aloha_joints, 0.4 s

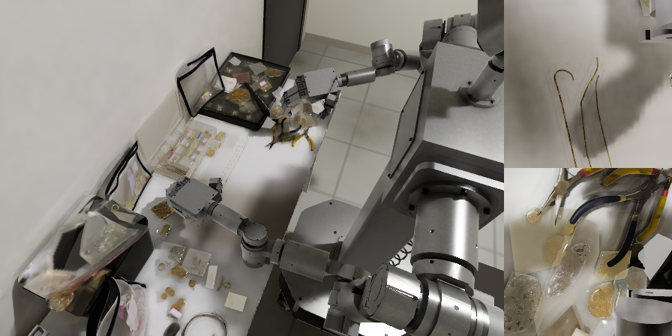R joints -111 55 -130 149 148 38 25, 362 -267 125, 6 -1 -100, -100 0 -6, 89, tips -59 -44 148, -86 -145 147, -62 -165 144, -6 -90 63. L joints -93 -101 -93 82 -62 -15 -102, 571 193 43, -10 -19 -98, 97 21 -14, 80, tips -59 69 138, -74 155 130, -56 189 129, -11 105 33. Camera 212 605 954, 23 -54 -81, -92 -39 0
[-1.615, -1.763, -1.623, 1.434, -1.082, -0.262, -1.783, 0.62, -0.059, 0.069, 0.138, -0.074, 0.155, 0.130, -0.056, 0.189, 0.129, -0.011, 0.105, 0.033, -1.944, 0.959, -2.269, 2.599, 2.576, 0.663, 0.437, 0.72, -0.059, -0.044, 0.148, -0.086, -0.145, 0.147, -0.062, -0.165, 0.144, -0.006, -0.090, 0.063]

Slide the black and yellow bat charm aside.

[-1.712, -1.485, -1.267, 1.334, -1.421, 0.023, -1.895, 0.63, -0.059, 0.070, 0.138, -0.074, 0.155, 0.130, -0.056, 0.190, 0.129, -0.011, 0.105, 0.032, -1.958, 0.970, -2.282, 2.599, 2.546, 0.664, 0.438, 0.73, -0.059, -0.045, 0.148, -0.086, -0.145, 0.147, -0.062, -0.164, 0.144, -0.006, -0.090, 0.064]
